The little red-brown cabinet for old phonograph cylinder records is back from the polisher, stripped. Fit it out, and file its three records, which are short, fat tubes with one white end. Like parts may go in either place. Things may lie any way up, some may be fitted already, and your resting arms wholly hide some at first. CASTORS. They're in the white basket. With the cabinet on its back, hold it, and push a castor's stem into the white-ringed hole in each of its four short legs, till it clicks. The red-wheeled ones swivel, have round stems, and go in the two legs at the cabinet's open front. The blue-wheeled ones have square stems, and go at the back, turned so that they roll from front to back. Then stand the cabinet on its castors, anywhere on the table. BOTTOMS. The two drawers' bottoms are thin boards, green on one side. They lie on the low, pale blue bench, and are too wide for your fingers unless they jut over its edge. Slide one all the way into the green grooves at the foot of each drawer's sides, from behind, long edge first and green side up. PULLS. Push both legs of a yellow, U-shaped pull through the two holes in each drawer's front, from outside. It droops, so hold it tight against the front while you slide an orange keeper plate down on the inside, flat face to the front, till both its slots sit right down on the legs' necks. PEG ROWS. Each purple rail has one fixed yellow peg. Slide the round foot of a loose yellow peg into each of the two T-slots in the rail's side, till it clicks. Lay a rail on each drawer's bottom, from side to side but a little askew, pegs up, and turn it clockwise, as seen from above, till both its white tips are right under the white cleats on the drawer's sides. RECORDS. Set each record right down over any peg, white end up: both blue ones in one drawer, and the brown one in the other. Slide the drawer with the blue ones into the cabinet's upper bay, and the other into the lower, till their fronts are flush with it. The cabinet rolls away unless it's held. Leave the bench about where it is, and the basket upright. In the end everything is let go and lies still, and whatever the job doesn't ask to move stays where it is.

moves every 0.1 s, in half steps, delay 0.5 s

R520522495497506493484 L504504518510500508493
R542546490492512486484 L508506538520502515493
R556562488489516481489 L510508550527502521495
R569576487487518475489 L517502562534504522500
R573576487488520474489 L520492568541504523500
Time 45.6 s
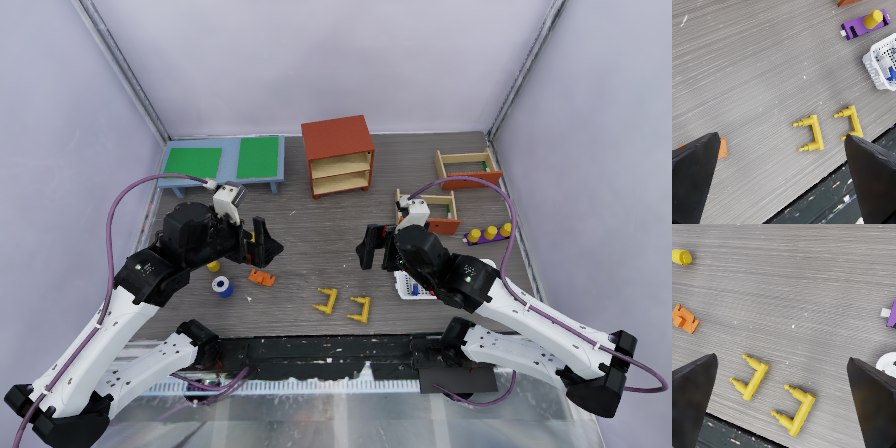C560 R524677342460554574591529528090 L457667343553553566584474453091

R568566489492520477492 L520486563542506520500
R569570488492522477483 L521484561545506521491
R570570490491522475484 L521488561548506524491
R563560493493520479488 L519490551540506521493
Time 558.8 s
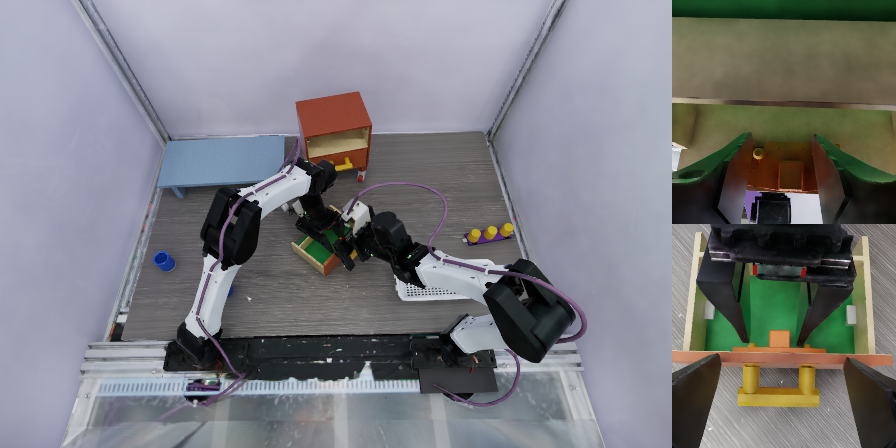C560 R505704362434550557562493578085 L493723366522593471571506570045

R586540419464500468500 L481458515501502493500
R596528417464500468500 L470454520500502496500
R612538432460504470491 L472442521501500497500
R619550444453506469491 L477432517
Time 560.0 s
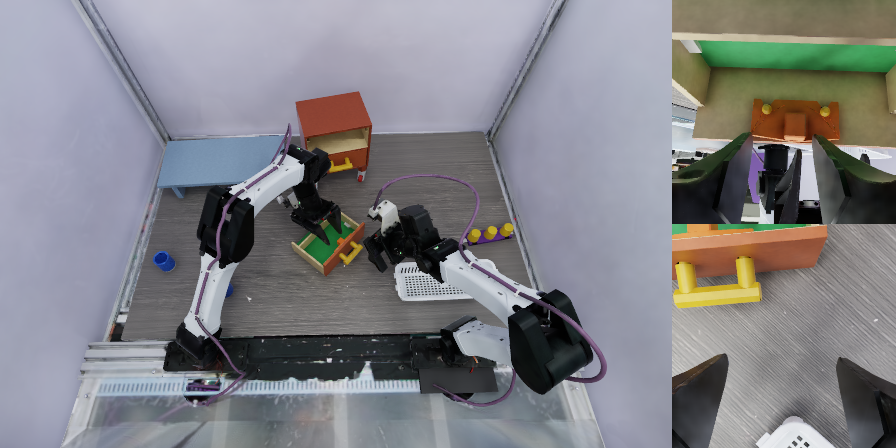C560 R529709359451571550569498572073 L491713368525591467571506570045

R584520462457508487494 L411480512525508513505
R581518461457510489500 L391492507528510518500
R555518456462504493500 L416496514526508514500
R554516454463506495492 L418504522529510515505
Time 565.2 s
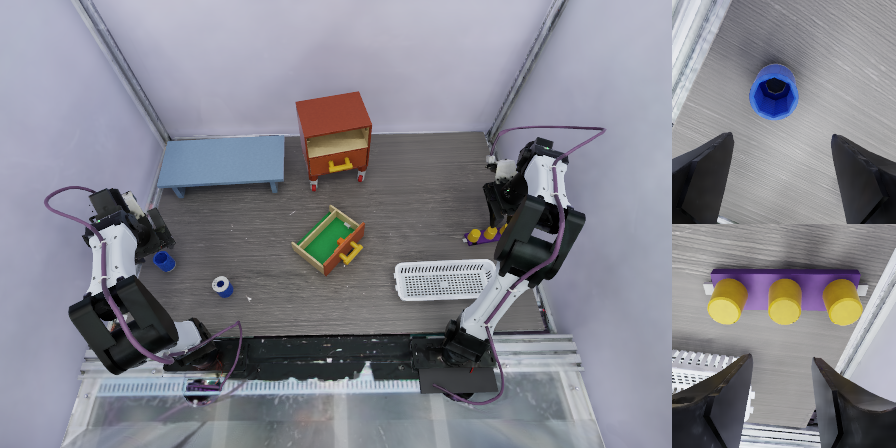C560 R611706377497599513597500523040 L376705355473589537586505550072

hold
hold
hold
hold
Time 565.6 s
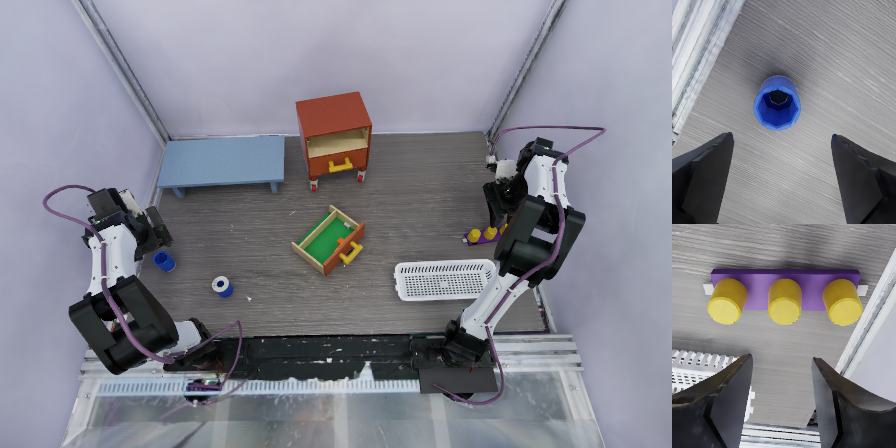C560 R611706377497599513597500523040 L375704356471587539586506550072

hold
hold
hold
hold
hold
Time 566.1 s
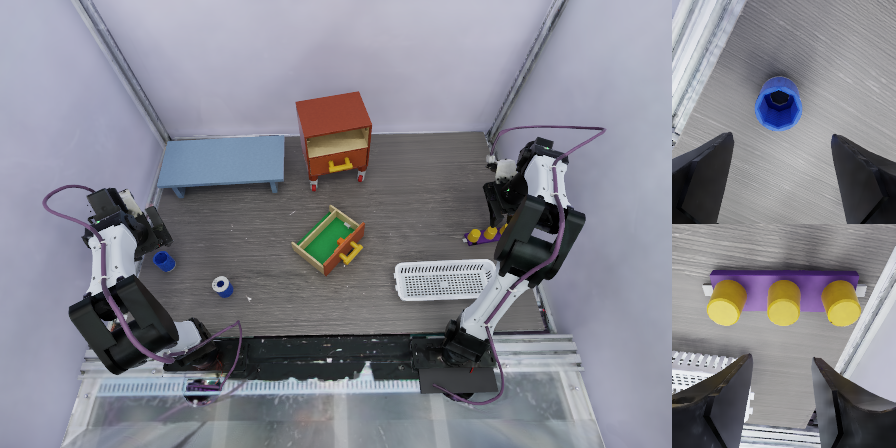C560 R611706377497599513597499523040 L374704356471587539586506550072

R501498508517498503500 L495504504503498501500
R504496518533496505500 L492514506505498502500
R503498512542498505500 L489524509506498504500
R498488505545498506500 L487534515506498504500
R494480511537498503500 L492548510
R493480519527496501500 L493556508
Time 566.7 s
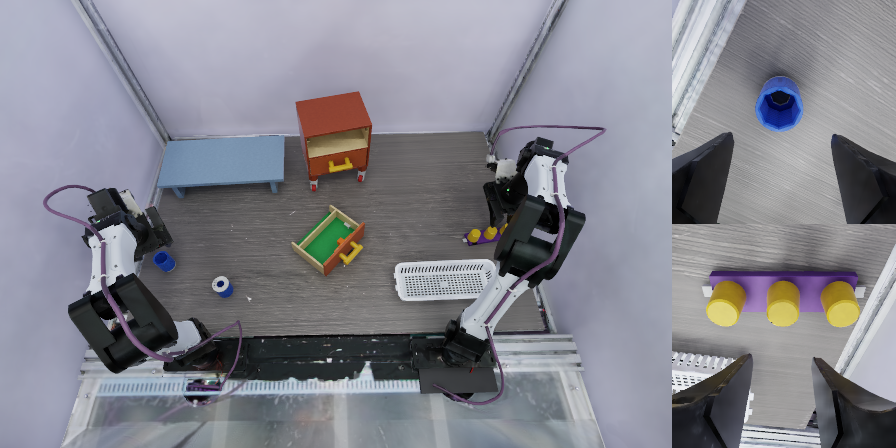C560 R611706377498599514597499523040 L374705356471588539586507550072

R490498522518496501500 L495554504
R485518516512496501500 L497550503
R484530514508496503500 L499542503
R483536516508496503500 L500540500500500500500
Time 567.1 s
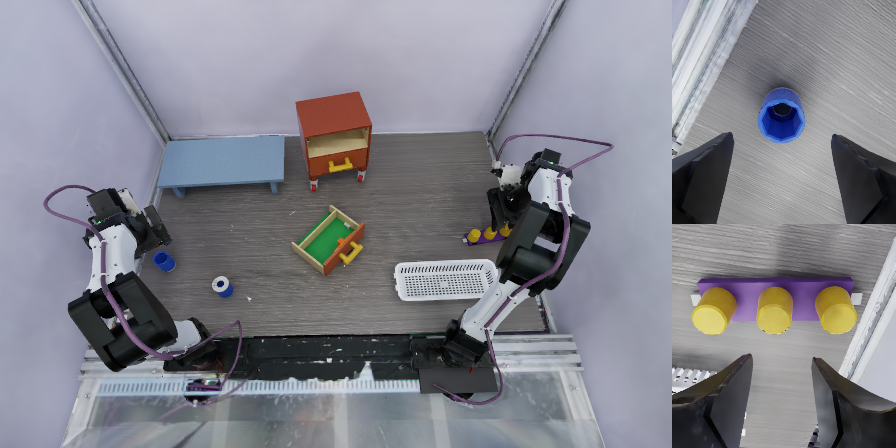C560 R613709375496597525598498522040 L373706358469586541586507551072

R484538518508496503500 L501536497
R481546515504496505500 L504534494
R479540512503496507500 L505530491
R478534510503496507500 L507526490499500498500
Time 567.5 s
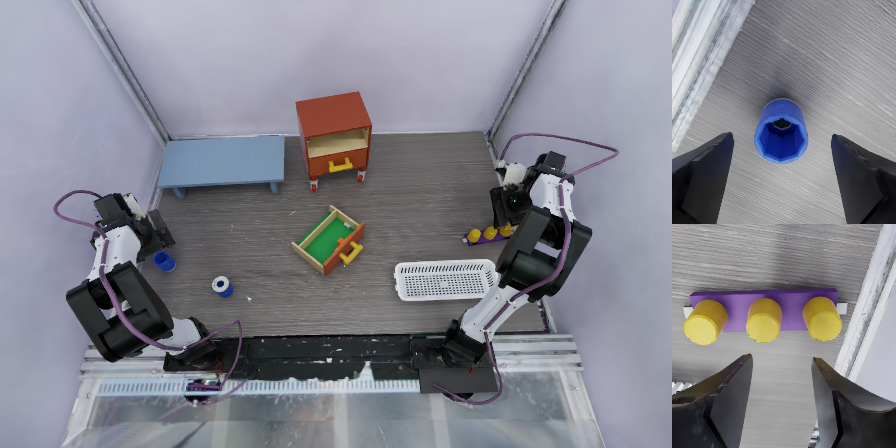C560 R614709377498595532598495521040 L372712359469586540586507551072

R479528507502496505500 L507526490
R478528505502496505500 L507526490
R477530502501496506500 L508526488497500497500
R475534498500496509500 L508524488
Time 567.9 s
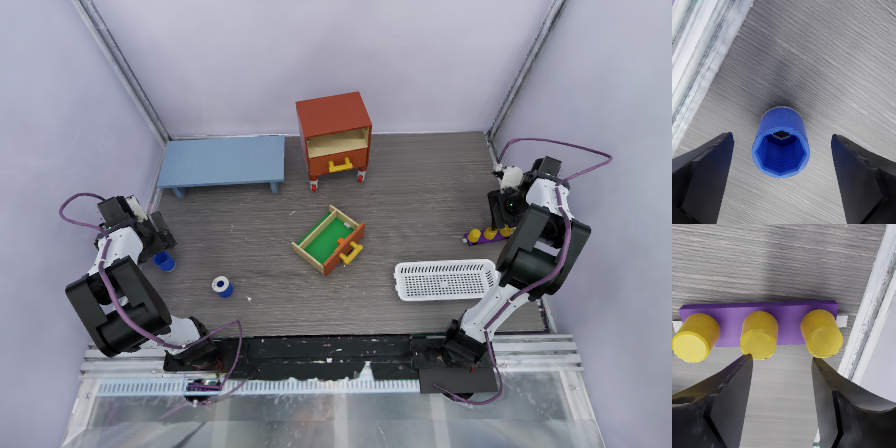C560 R615713378499594534598494521040 L371715359469586540586507551072

R472540497500496509500 L508522488
R472542497498496510500 L508520488
R472542497498496510500 L508520488
R472542497498496510500 L508520488
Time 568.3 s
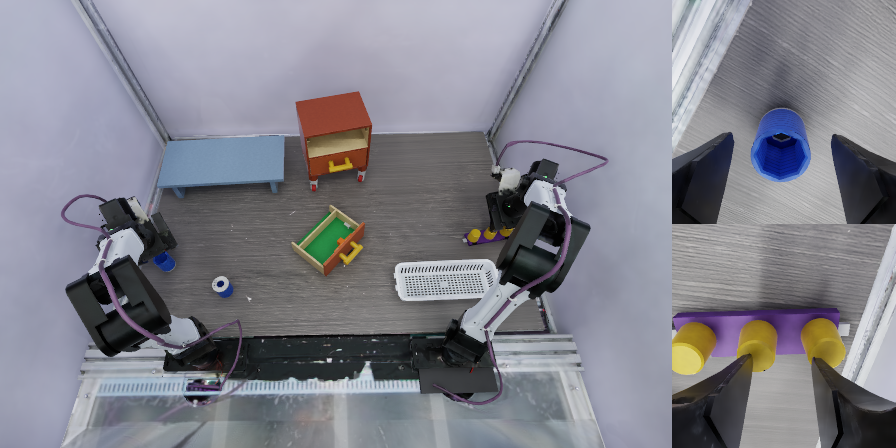C560 R615716379499594534597493521040 L371717359469586541586507551072

R474542496498496510500 L508520488
R472542497498496510500 L507516490
R472542497498496510500 L503508497
R472542497498496510500 L500500500
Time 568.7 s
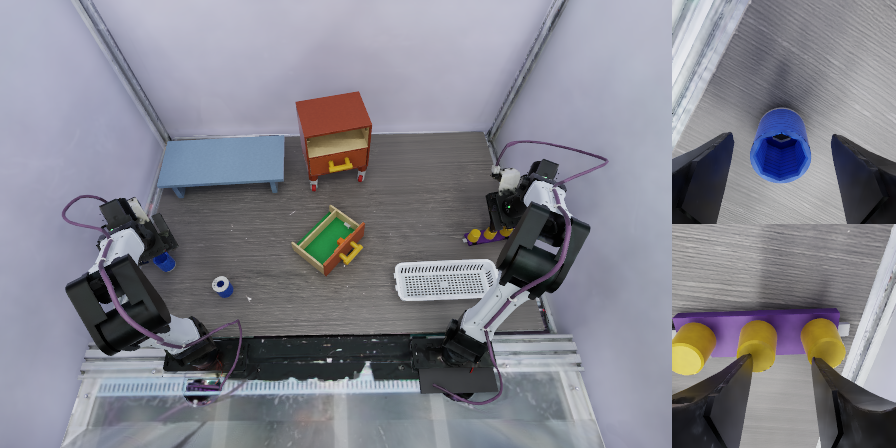C560 R615716379499594534597493521040 L372717359469586540586507551072

R472542497498496510500
R472542497498496510500
R472542497498496510500
R472542497498496510500
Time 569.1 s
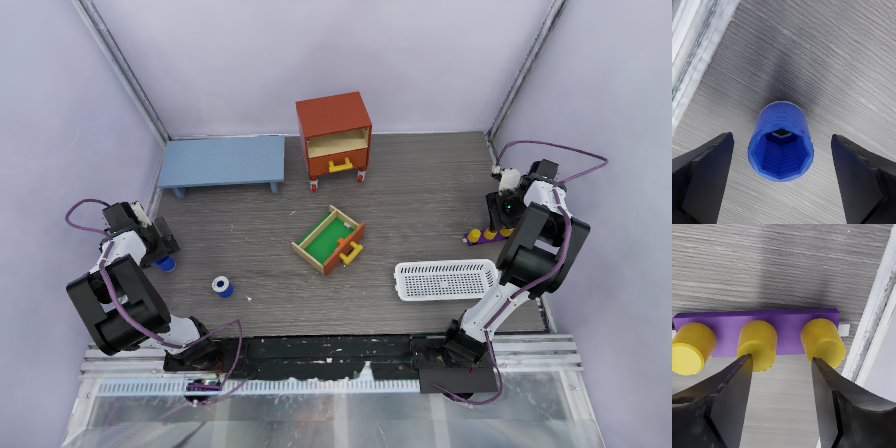C560 R615716379499594534597493521040 L372720358470587539586507551072

R472542497498496510500
R472542497498496510500
R472542497498496510500
R500500500500500500500 L500500500
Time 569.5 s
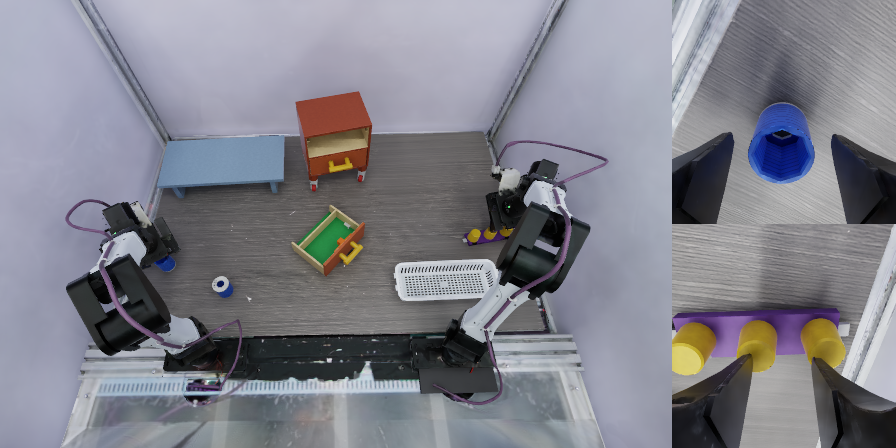C560 R615715379499594534597493521040 L372720358470587539586507551072

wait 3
R496496500 L502500499
R494490496499500503500 L503500497498498496500
R492486497
R488480497498500505500 L500498500499500498500
R484482498499498507500
R478486499500498509500
R476492500500498509500
R471494500500496509500
R469494503500496509500
R469494505501496508500 L499496503
R472494506501496508500 L498496505
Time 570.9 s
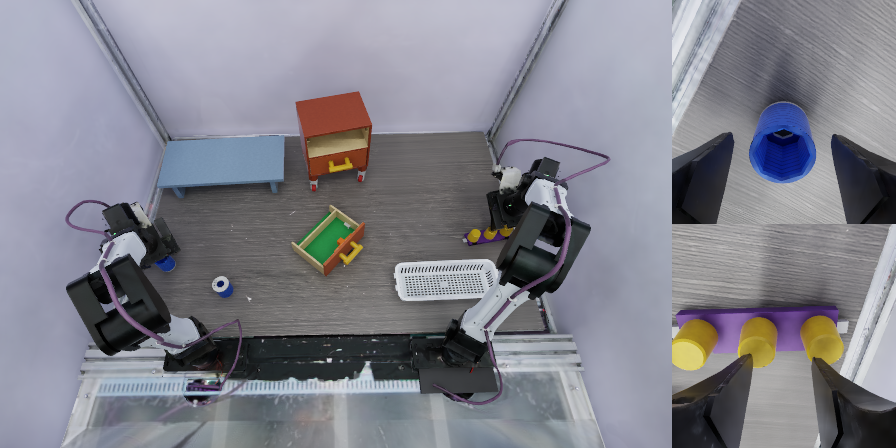C560 R615714379499594534598494521040 L372720357470587539586507551072

R477494504501498508500 L498496505
R479494503501498508500 L498494505
R479494503501498508500 L498496505
R479494503501498508500 L498496505
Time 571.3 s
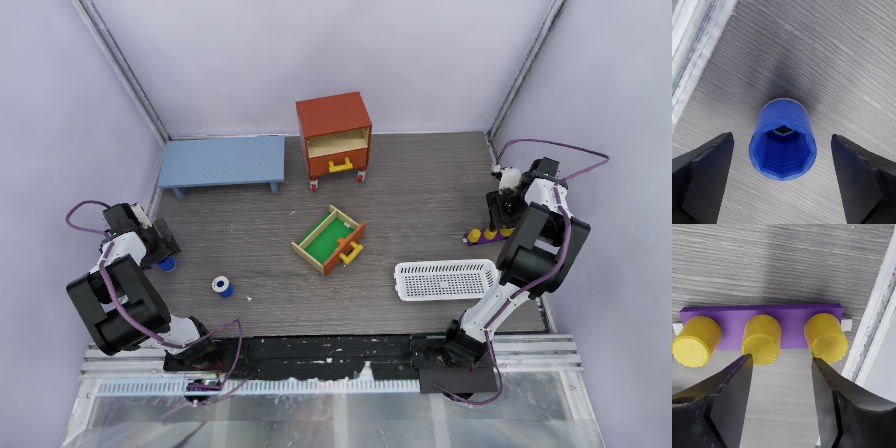C560 R614714378498595533597495522040 L373720357470588538586507551072

R482494504503498507500 L500498504
R486494504
R493494503
R498494501
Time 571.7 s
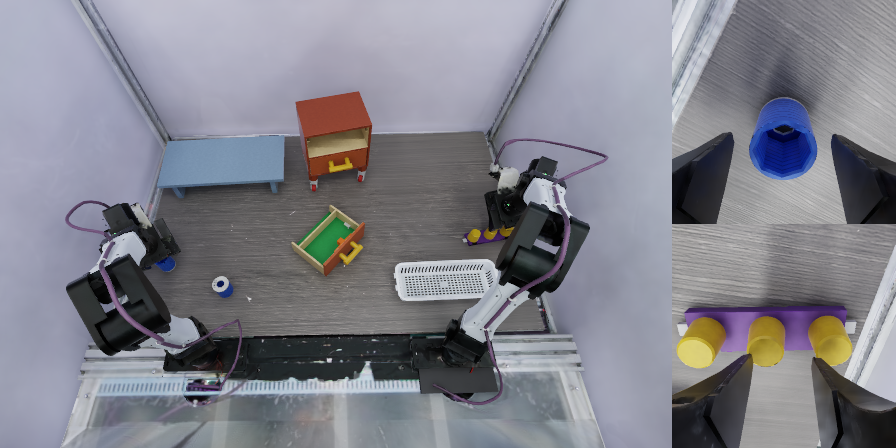C560 R613714378497595532597495523040 L373720357470588538586507551072

R500494500
R502494499
R502494499
R502494499
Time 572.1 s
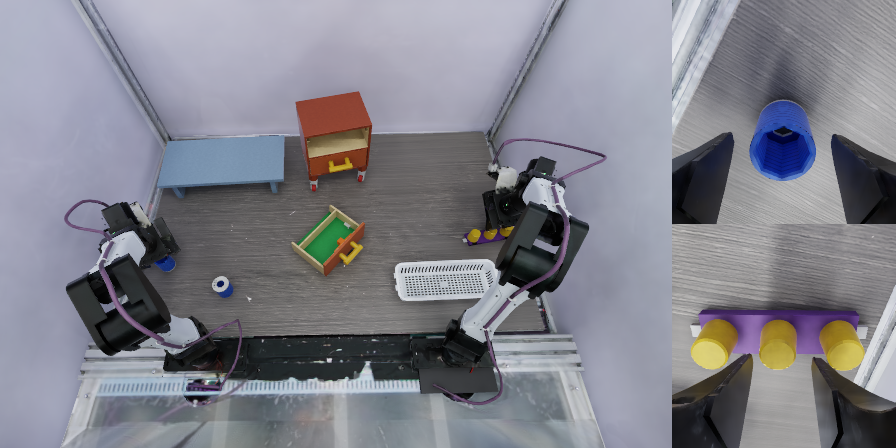C560 R611714379494594533597498524040 L372720357470587538586506551072

R502496499
R502494499
R502496499
hold
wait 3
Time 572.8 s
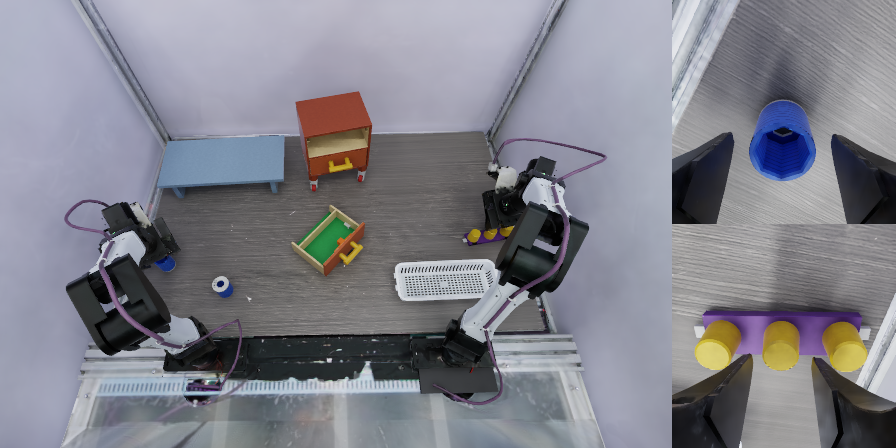C560 R611714379493594533597499523040 L372720357471588538586506551072

L500500500500500500460
L500500500500500500460
L500500500500500500460
L500500500500500500460
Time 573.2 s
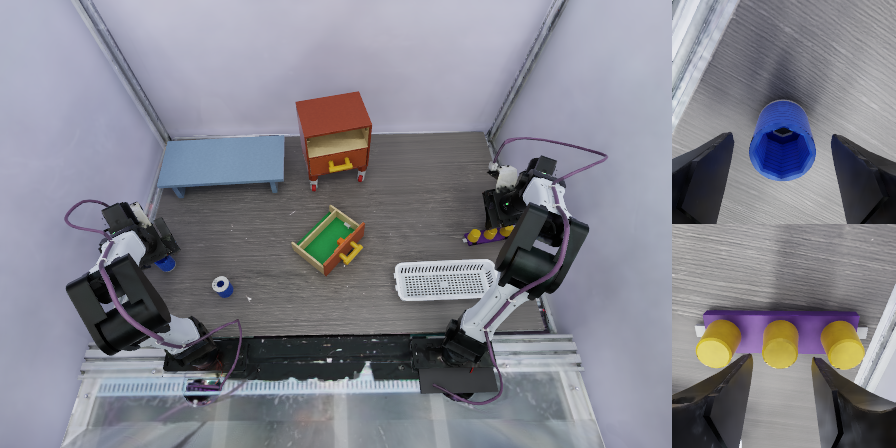C560 R611713379494594534597498523040 L372720357471588538586506551072

L498500501500500500460
L500500500500500500460
R503510501
R503518503499502498500
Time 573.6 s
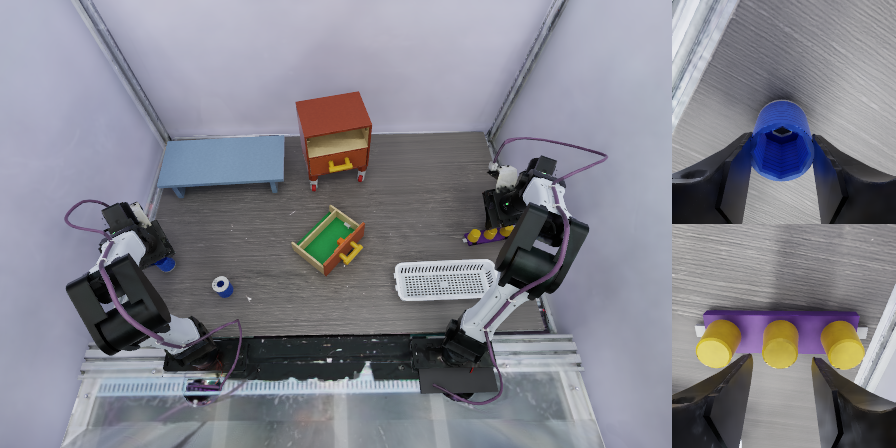C560 R611713379494594534597498523040 L372720357471588538586506551043

R504526505
R505534506501502497500
R502538504
R502538504497502499500
R502536504
R501534502
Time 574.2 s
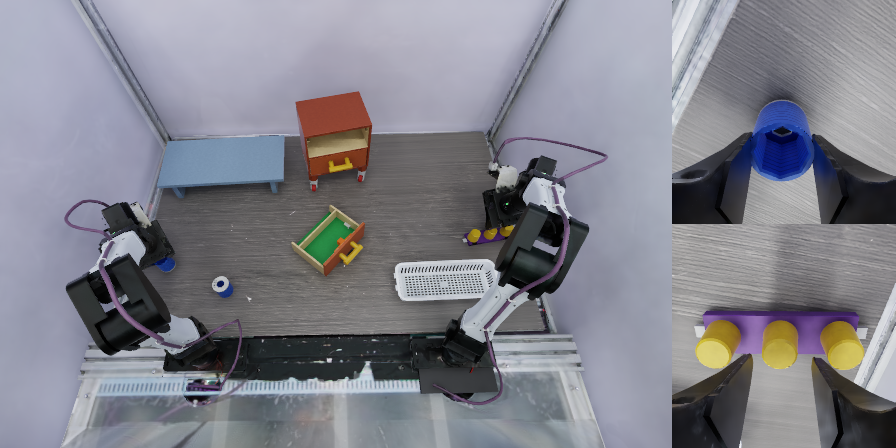C560 R611713379494594534597498523040 L372720357471588538586506551043

R499540498494500501500
R497544493492500501500
R496542495492500501500
R498536495492500501500
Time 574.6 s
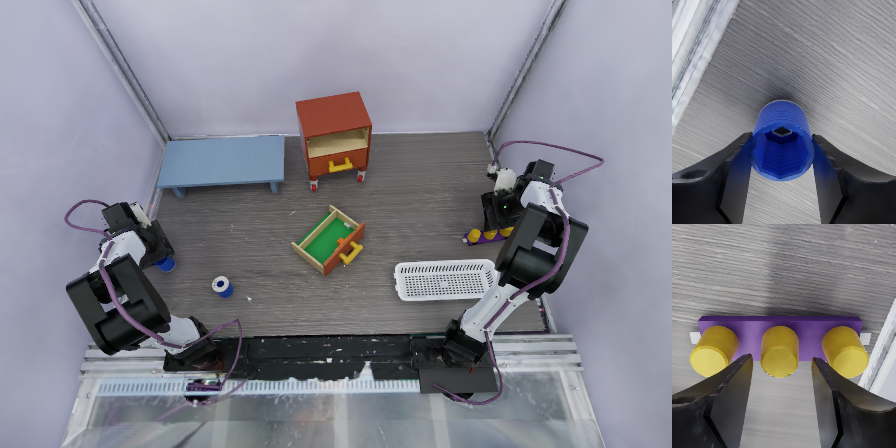C560 R611716379494593536597497523040 L372720357471588538586506551043

R498530496494500501500
R499528498494500501500
R499526498494500501500
R498528496494500501500
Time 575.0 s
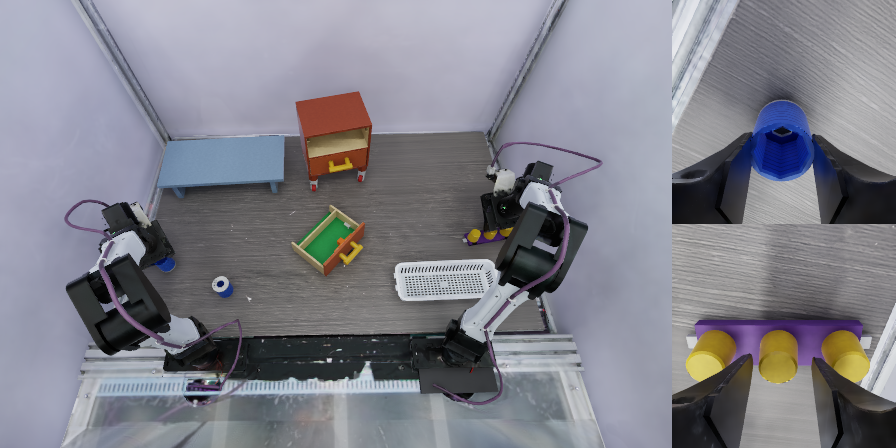C560 R611717379494593536597497523040 L372720357471588538586506551043

R498524496494500501500
R499516498
R502504499
hold
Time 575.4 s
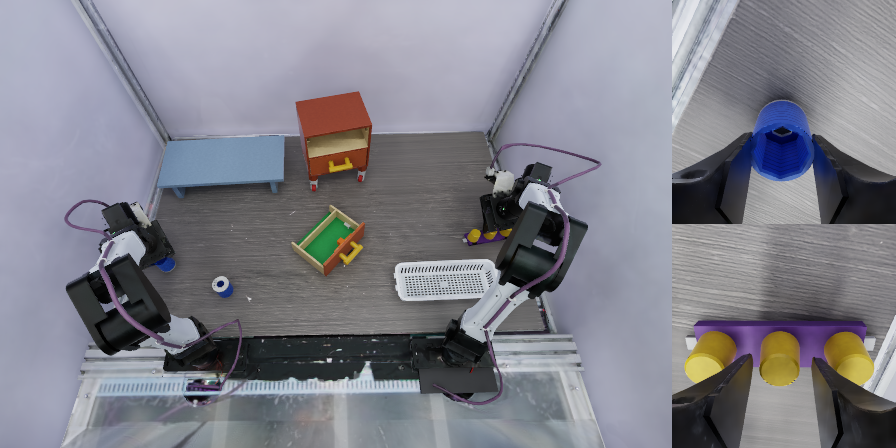C560 R611718379494593535597497523040 L372720357471588538586506551043

hold
hold
hold
R500498500500500500460
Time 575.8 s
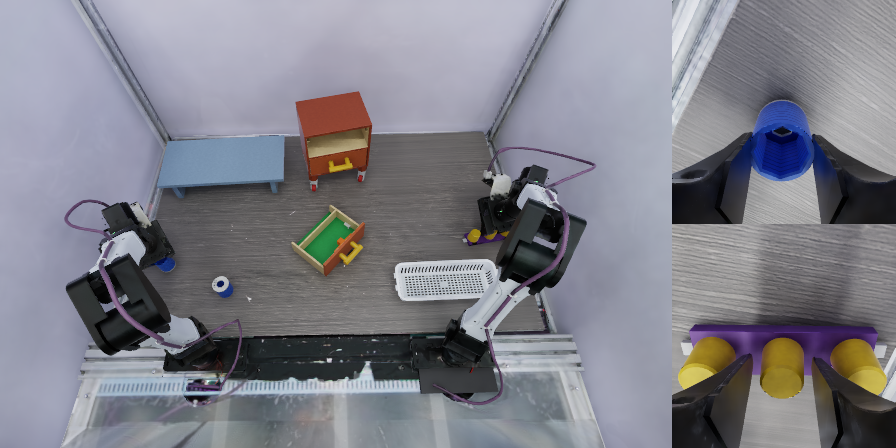C560 R610722379493594532597499524040 L372720357471588538586506551043

R500498500500500500460
R500498500500500500472
R500498500500500500472
R500498500500500500472
R495470494496500502490 L503502497497500499490
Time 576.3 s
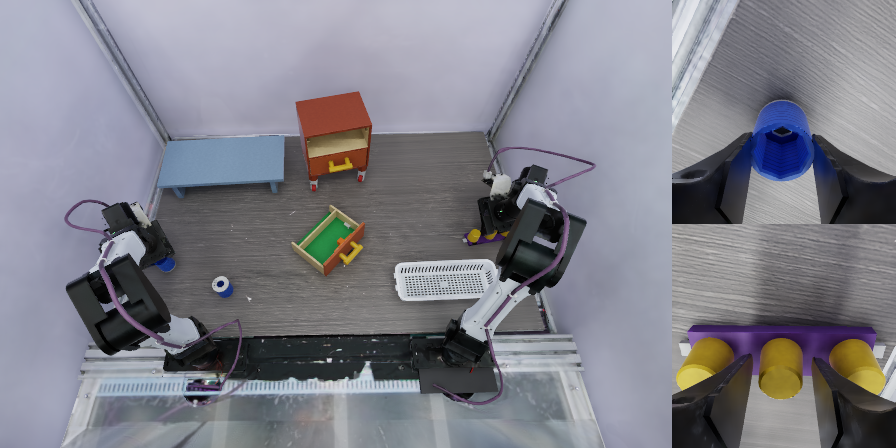C560 R611722379494594532597498523035 L372720357471588538586506551043

R492442486495500502490 L505504491
R488416488 L508476490494498496490
R488392497 L511448486493498494490
R461400500504492498490 L518426487496500491490
R432418500505486498490 L524414489500500489490
R428446495504484498490 L529432487500500489490
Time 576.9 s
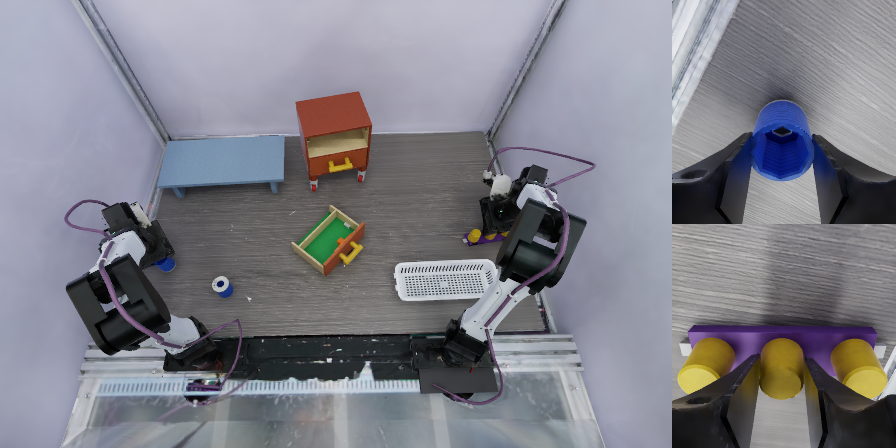C560 R610722378493595531597499523029 L372720357471588538586506551043

R419464491502484499490 L545450497504500480490
R420476483500484500490 L554464508509500472490
R414480480498484501490 L564464519516502467490
R409474484500482500490 L567458531521502464490
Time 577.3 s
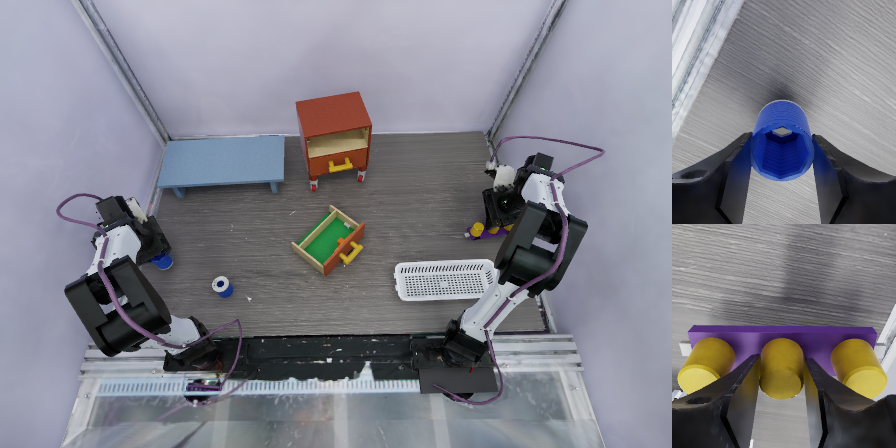C560 R608711379492595530597500525029 L372713358472589537586506551043

R408472487502482499490 L569456537522504461490
R412474485502484499490 L571456536522504461490
R413476482500484500490 L570456534524504461490
R413476482500484500490 L571460531523504459490
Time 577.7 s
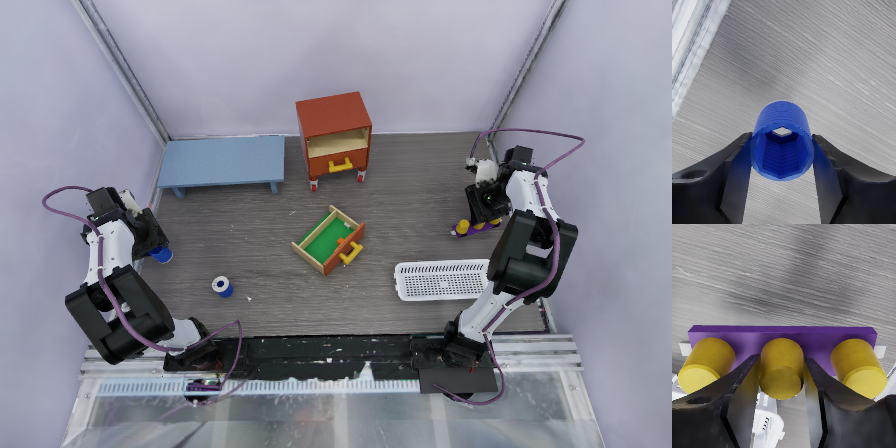C560 R595707379490595529593499536029 L376706358478589540586498551043

R414478484500484500490 L569460530521504460490
R413478482500484500490 L569456532521504460490
R413478482501484502490 L568454535522506461490
R416476483501484502490 L567452536524506461490
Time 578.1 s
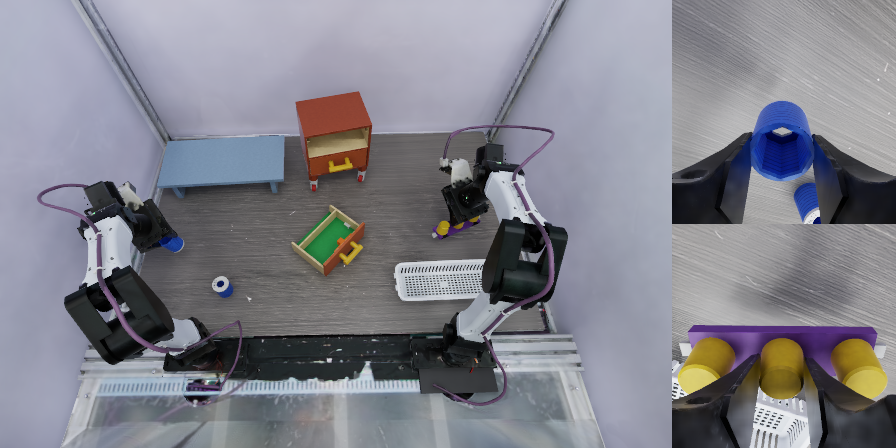C560 R580705379486595528588499547029 L383701364493587549585480548043

R416474485503484501490 L563452537525506462490
R415470488503482501490 L561450538525506462490
R416466494504482500490 L561452538526506464490
R416464499504482500490 L561454538526506464490
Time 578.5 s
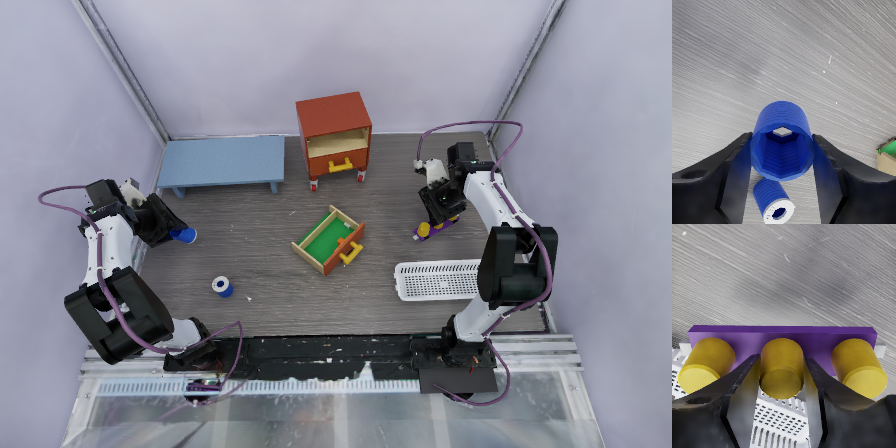C560 R565704378483595525582500557029 L391698367508583555581462545043

R415466501504482500490 L560456536526506464490
R414474499503482501490 L561462534523506463490
R415482497500482500490 L563466528522508461490
R414484495499482498490 L566468525520508462490
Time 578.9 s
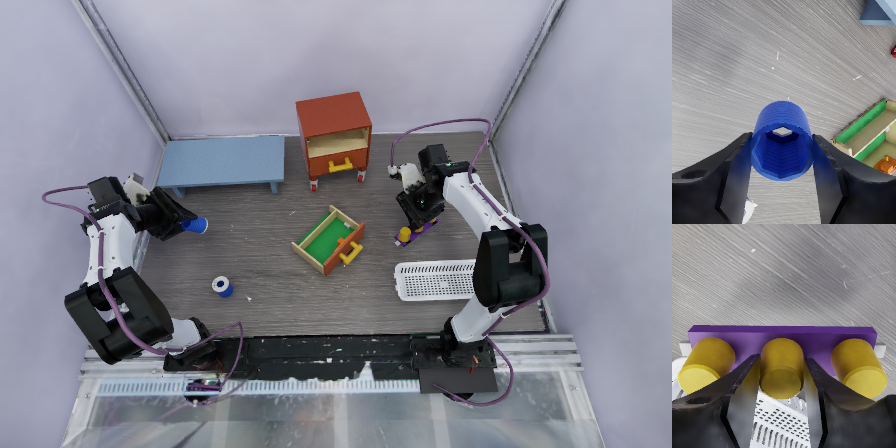C560 R550703375480596521575501566029 L398694372522575562574446540043

R416480499499482498490 L564468524520508462490
R413478498500480500490 L560470521519508465490
R413480498500480500490 L556472516518508468490
R417482496500480500490 L550472514517508470490
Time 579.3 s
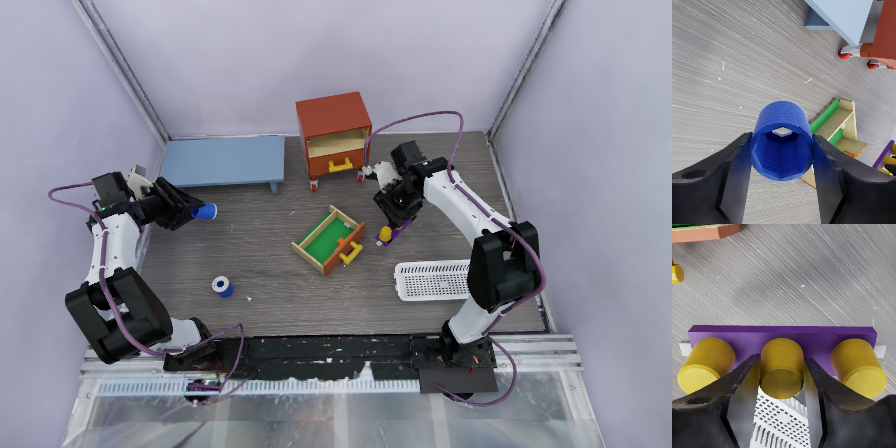C560 R536699375476595521566500575029 L405689378532564569566432532043

R416482494499480498490 L549476511514508474490
R414480495499480498490 L545478508514508474490
R417480496499480498490 L542480505513508476490
R416480499500480500490 L542484505512508477490
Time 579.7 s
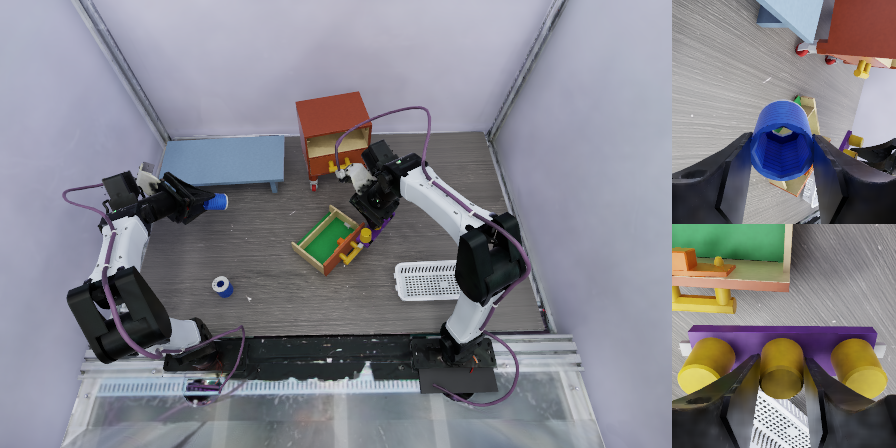C560 R521698374474595518556500583029 L412686382543553573556421525043

R419482500501480502490 L542484505512508477490
R437486502503486501490 L538488502508508479490
R457490502503490501490 L535496500504508480490
R477496502503494501490 L527502497502506484490
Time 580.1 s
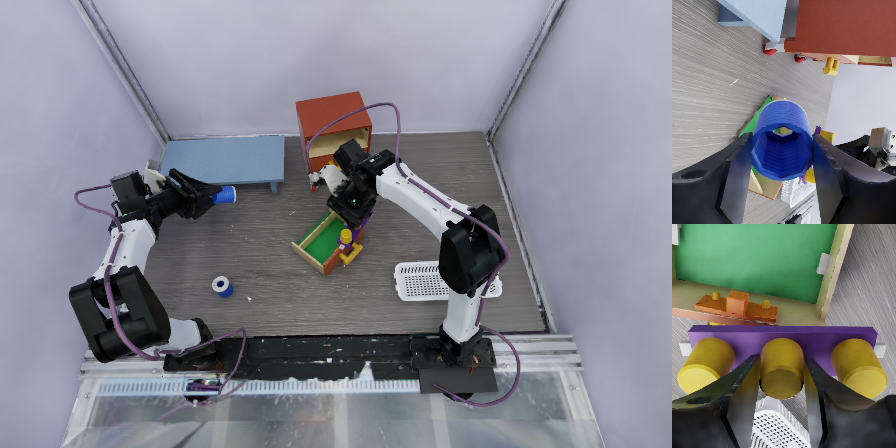C560 R506696374472595514545500589029 L417683385549543575547414519043

R483498506 L524508494499506487490
R486504508 L517510490499506492490
R484508509503496503490 L513512490498506495490
R485510511506496504490 L513512490498504496490
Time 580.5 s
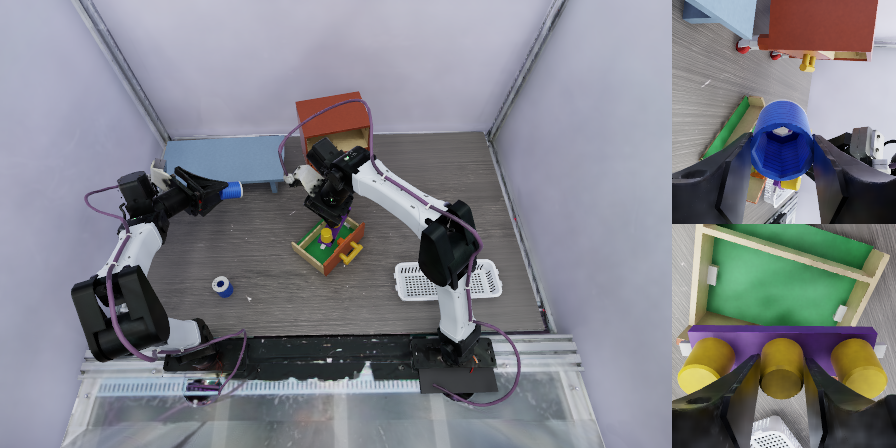C560 R493695374470595512537500593029 L422681386554535576540409514043

R485512511507498506490 L513512490498504496490
R489518509506498504490 L513512490498504496490
R490520507503498503490 L510512489498504496490
R491522509506498504490 L509510491
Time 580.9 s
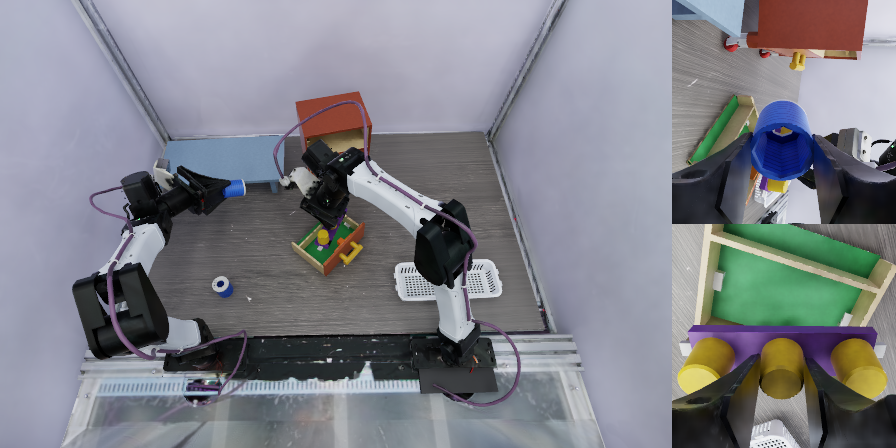C560 R492696373471595511536500593029 L424681387556533576536408513043

R491528509506498504490 L506504495
R494534505 L504498498
R494526505
R491516509504498505490
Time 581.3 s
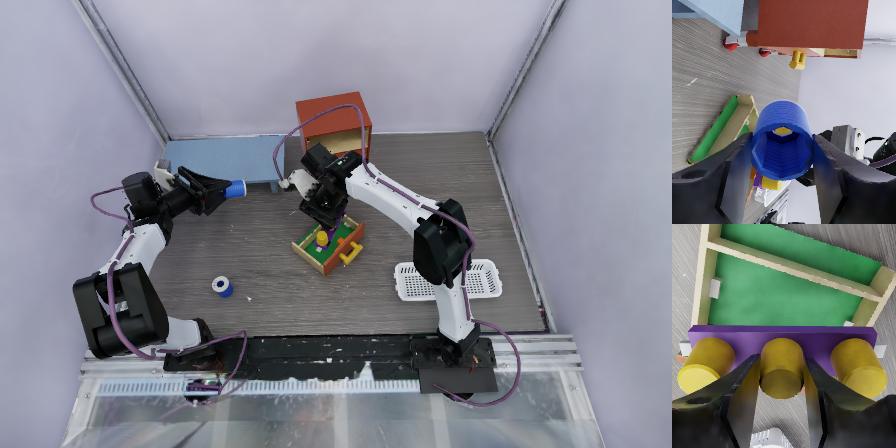C560 R491699374470595512535500593029 L424681387557533576536408513043

R493512508503498503490
R492510506
R495514504
R500520500
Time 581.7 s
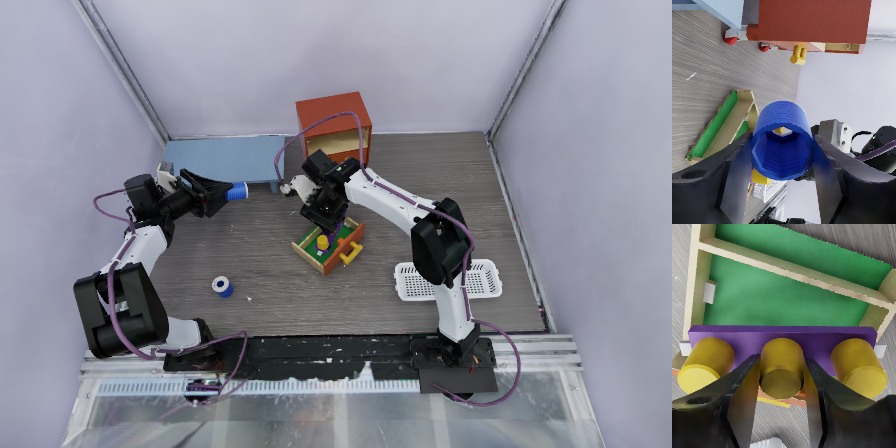C560 R491704373470595511535500594029 L425682386558532575535407513043

R500518500
R497510503
R494500507
R493496508
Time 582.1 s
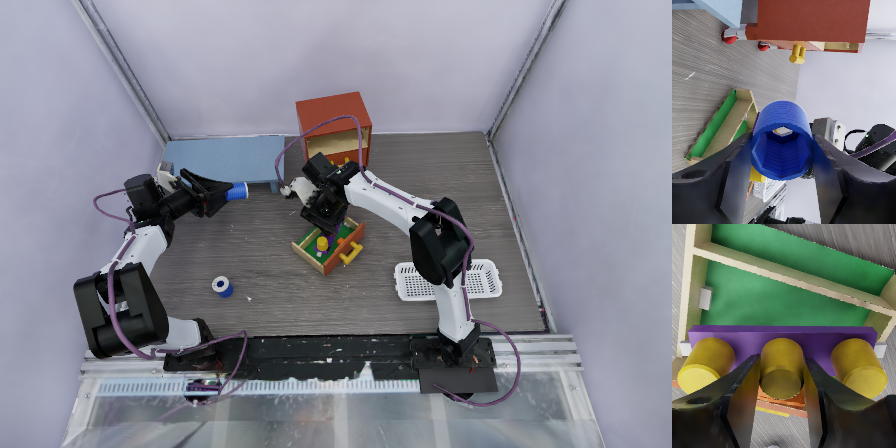C560 R491706374470595512535499594029 L425682386558532575535407513043

R494498505
R495498504
R495498504
hold
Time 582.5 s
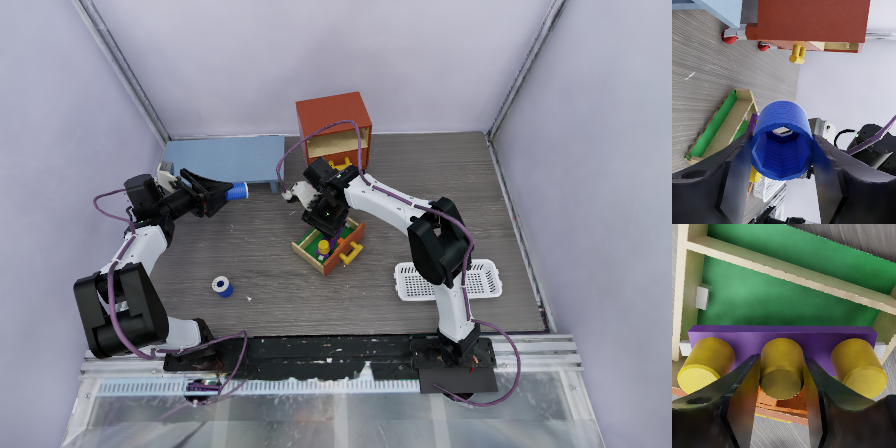C560 R492709373471595511535500594029 L425682386558532575535407513043

hold
hold
hold
hold
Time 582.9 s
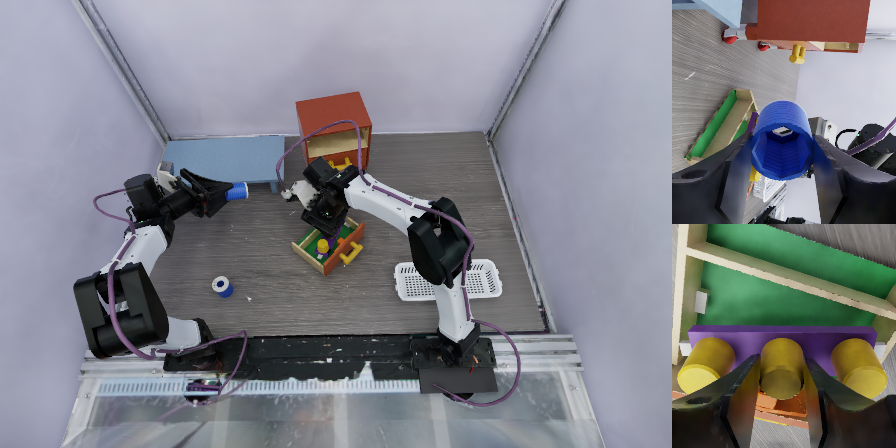C560 R491709374470595512535499594029 L425682386558532575535407513043

hold
R502500499
R502502499
R502504499
R500504500
R498508501
R497514503
R497520503
